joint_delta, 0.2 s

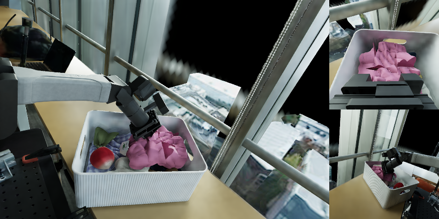R joints 4 141 133 -43 17 18, 598 2 109, 62 -24 -74, -36 -93 1, 26. Camera 272 -377 537, 62 62 -48, 77 -59 23

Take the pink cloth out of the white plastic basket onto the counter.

R493427501487473492474
